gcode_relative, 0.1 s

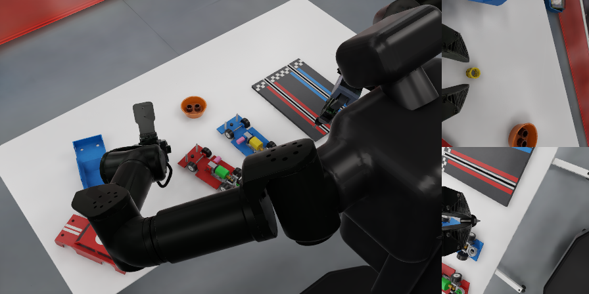R 312 -174 142, 29 17 -94, -51 86 0, 7. L 566 202 42, 65 -27 -71, -39 -92 0, 33. Camera -280 566 1170, 51 -36 -78, -59 -81 -1

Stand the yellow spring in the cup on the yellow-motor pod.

T1 G91 G1 X0.0 Y0.0 Z0.0 A0.0 B0.0 C0.0 S0.0
T2 G91 G1 X4.0 Y-1.0 Z-4.6 A0.0 B0.0 C0.0 S34.2
